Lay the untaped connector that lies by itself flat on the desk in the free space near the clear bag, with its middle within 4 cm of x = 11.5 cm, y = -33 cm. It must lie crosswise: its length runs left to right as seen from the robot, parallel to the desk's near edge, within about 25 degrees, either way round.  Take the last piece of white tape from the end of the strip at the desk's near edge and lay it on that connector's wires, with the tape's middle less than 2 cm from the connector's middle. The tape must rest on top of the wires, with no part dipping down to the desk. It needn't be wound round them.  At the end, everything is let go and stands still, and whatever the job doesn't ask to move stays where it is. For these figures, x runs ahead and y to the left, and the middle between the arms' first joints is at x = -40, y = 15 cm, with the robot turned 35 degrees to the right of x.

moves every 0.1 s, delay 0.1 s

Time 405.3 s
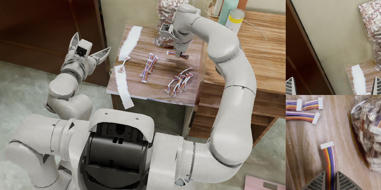C558 R541780477503597526534475591014e561674380 L451714441516536592591530472119e427743320

R505526509502494500490
R502522503
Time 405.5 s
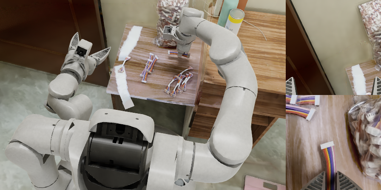C558 R543783481501596529527472592014e563676380 L451714441516536592591530472119e427743320

R500517499
R500509499500499499514
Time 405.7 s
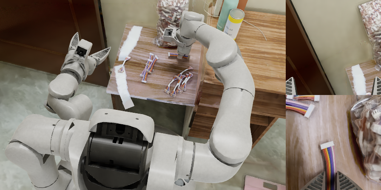C558 R543787481501596529526472592014e561679379 L451714441516536592591530472119e427743320

R500504498500499499513
R501501499500500499511
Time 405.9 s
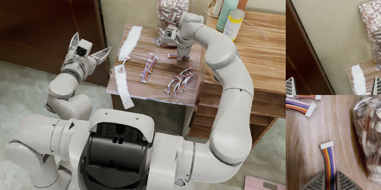C558 R542789481501596529526472592020e561681379 L451714441516536592591530472119e427743320

R503500500e500505499
R502500501e500505499
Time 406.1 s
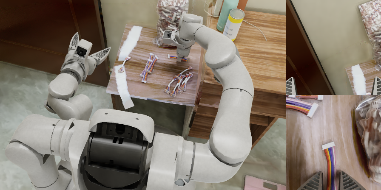C558 R542788481501596529526471592025e561681379 L451714441516536592591530472119e427743320

R503504497
hold
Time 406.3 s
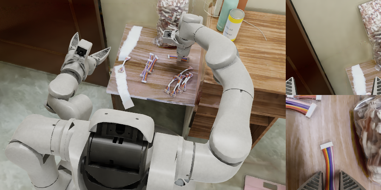C558 R543789481501596529526472592025e561681379 L451714441516536592591530472119e427743320

R499498502
R499499501
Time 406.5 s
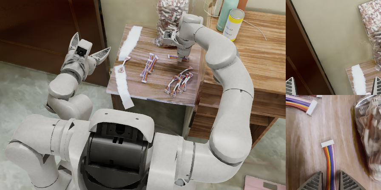C558 R543789481502596529526472592025e561682379 L451714441516536592591530472119e427743320

hold
hold
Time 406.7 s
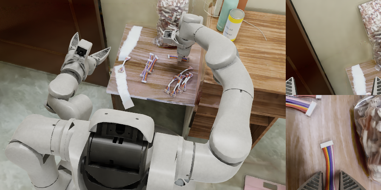C558 R543789481502596529526472592025e561682379 L451714441516536592591530472119e427743320

hold
hold
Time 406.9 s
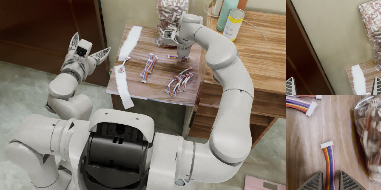C558 R543789481502596529526472592025e561682379 L451714441516536592591530472119e427743320

R499490498
R498480496
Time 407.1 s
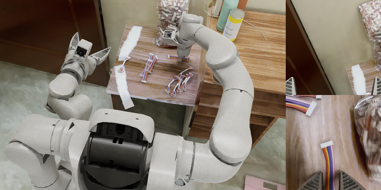C558 R543789480502596529526472592025e561681379 L451714441516536592591530472119e427743320

R490468488499503502507
R482463478498506504507
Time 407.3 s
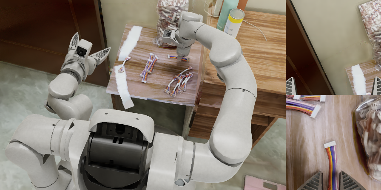C558 R541785478501596528527473593027e564677379 L451714441516536592591530472119e427743320

R473469469498510505507
R468478462498513506505
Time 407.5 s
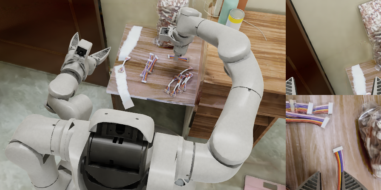C558 R536778473499597526533476591032e567672379 L451714441516536592591530472119e427743320

R467489457498514506507e512509494
R469495457498515506505e509523493
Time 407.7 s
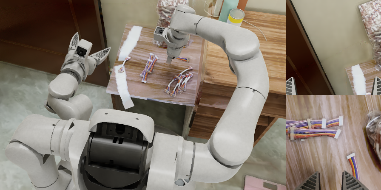C558 R527773466496596526543478588036e570670378 L451714441516536592591530472119e427743320

R474508453496515506506
R476509458497513505500
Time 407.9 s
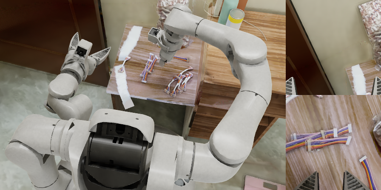C558 R520771458494596526553481582039e571675377 L451714441516536592591530472119e427743320

R478510461498511505505
R478512462498510505500e504527490
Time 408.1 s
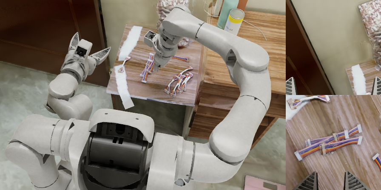C558 R514771451492596527562484577043e571681376 L451714441516536592591530472119e427743320

R476512462498511505506e508518490
R473505468501512506505
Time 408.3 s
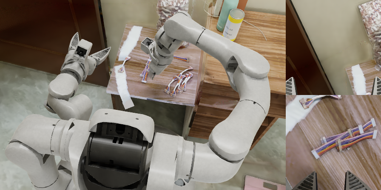C558 R510773443491596525568487572045e572687374 L451714441516536592591530472119e427743320

R468506463501514507507
R465508458501515507505
